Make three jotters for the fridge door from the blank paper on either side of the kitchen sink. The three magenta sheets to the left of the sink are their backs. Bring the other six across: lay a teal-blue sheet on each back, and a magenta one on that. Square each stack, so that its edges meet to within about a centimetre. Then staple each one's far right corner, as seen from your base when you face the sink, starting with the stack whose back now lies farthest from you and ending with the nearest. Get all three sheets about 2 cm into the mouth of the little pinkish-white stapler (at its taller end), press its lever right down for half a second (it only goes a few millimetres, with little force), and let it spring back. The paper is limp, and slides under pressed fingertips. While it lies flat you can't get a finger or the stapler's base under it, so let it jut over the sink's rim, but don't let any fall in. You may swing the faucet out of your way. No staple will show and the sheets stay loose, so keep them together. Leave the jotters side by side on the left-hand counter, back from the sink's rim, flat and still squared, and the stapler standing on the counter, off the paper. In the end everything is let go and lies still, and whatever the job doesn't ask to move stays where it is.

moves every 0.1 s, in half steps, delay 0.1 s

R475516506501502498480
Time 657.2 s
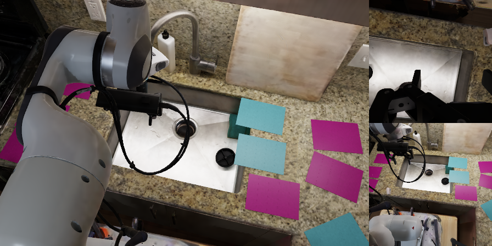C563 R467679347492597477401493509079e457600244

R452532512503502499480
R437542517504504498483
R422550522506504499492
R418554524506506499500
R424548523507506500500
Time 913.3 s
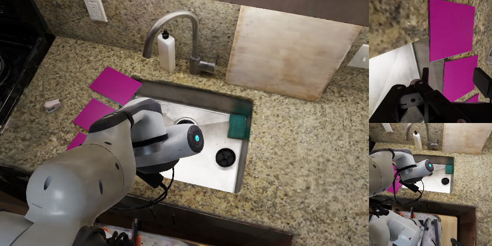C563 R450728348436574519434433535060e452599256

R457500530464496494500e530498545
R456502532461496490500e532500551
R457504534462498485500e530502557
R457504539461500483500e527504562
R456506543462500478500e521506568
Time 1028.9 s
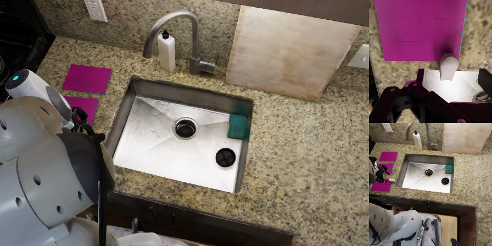C563 R414737360521598496518500598071e449602280

hold
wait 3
R519520493502502497500
R536538487505502496500
R549556482509502494500
R559566478511500493500
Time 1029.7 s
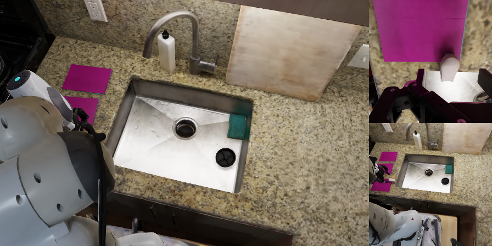C563 R415739360521598496519500598071e449602281

R548564481510500495500
R535556486507500497500
R516540494506500499500
R503526502
R495518504
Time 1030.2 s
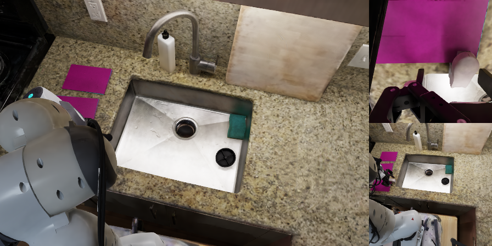C563 R421750357523597498519497598071e449604285

R491516506
R487512509
R483510508
R477510509
R476510508
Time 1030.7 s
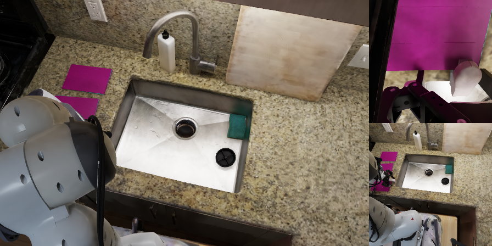C563 R420752357522597498519497598071e448604287

R476510508
R476510508
R473508509
R470506510
R469504509
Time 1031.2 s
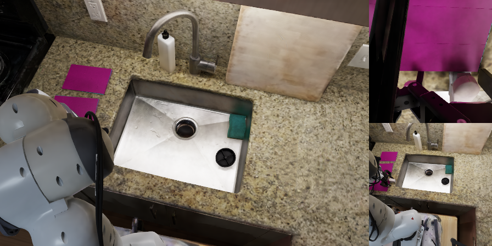C563 R415753358522598499519497598071e446606289

R467506507
R467506507
R468506506
R466506505
R467506503e475510513
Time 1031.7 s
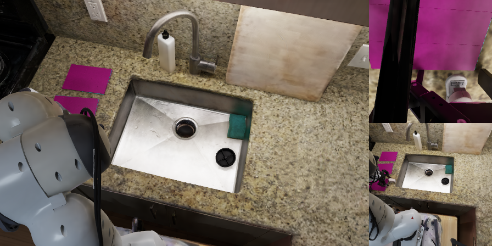C563 R409753360521598500518496598071e445607291

R488488500e486500491
R508468495
R519434493
R523402493
R520410494
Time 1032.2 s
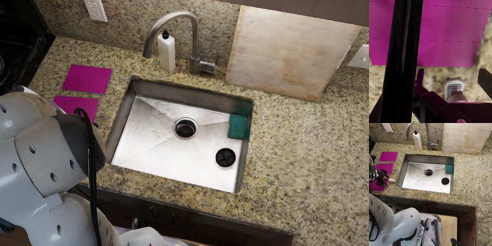C563 R407750361523597500519496598071e443607290

R515432491
R513462487
R511484483
R510494480
R508494484
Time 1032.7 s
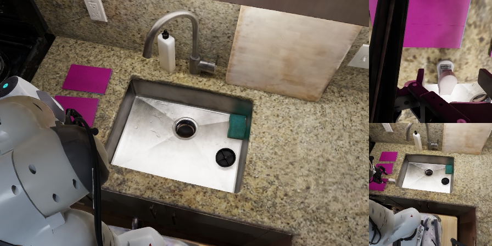C563 R408741361523597501519495598071e446604283

R506492490
R503492495
R501494498
hold
hold
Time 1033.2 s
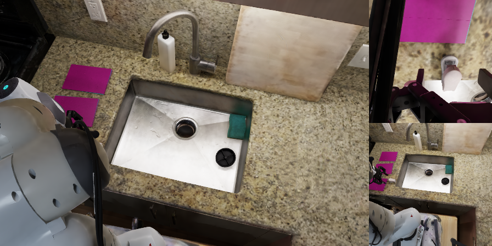C563 R410740360523597500518495598071e447603281

hold
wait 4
R484470521500502507509
R472438541500502514509
R460406563502504520507
R459386576503504521500
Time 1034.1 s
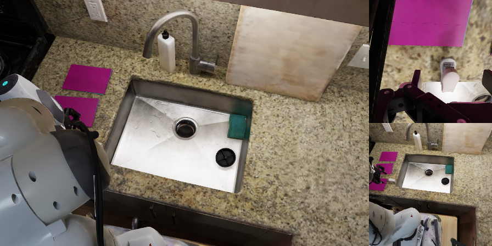C563 R408738360520598500519496598080e447603281

R461380580502504523500
R463382581502504523500
R464388579502504523500
R464392579502504523500
R463394581501504522500
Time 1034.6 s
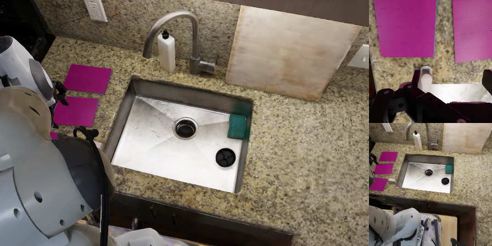C563 R398715374503600502522498598080e449601277

R465394582499504523500
R478426564499504516500
R492460547499502509500
R500492531
R503510521
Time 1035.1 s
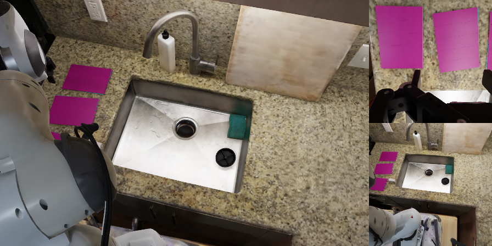C563 R392698383492600503523499597080e450601277

R504512519
R504510519
R504506519
R505502515
R504500509
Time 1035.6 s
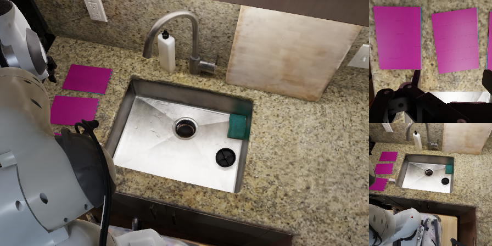C563 R392700384492600502524500597080e449602279

hold
hold
R500498496
R500498496
R500500496
R500500496
R500500496
R500500496
R500500496
R500500496
R500500496
R500500496
R500500496
R502500497
R502500497
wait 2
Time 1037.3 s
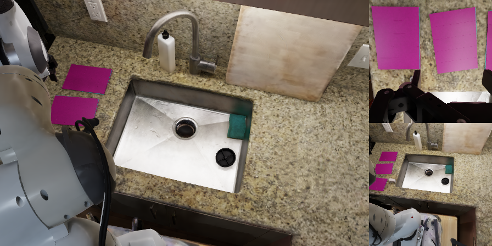C563 R392700385492600502524500597080e449602280

hold
hold
hold
hold
hold
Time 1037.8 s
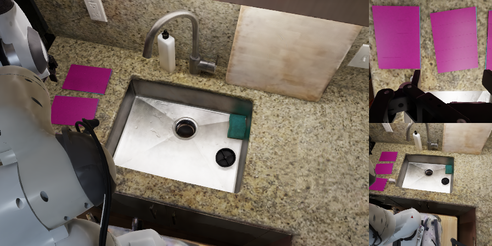C563 R392700385492600502524500597080e449602280

hold
hold
hold
hold
hold
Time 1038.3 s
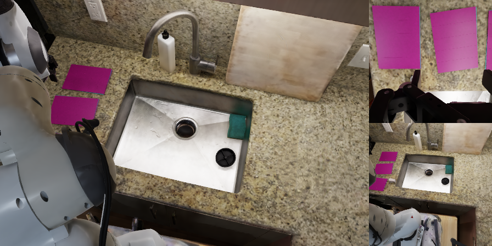C563 R392700385492600502524500597080e449602280

hold
hold
hold
hold
hold
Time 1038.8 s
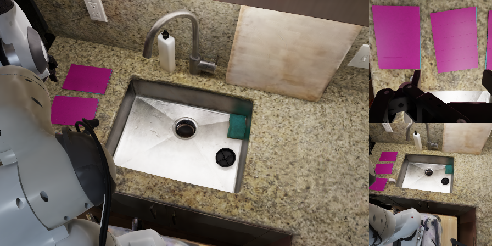C563 R392700385492600502524500597080e449602280

done
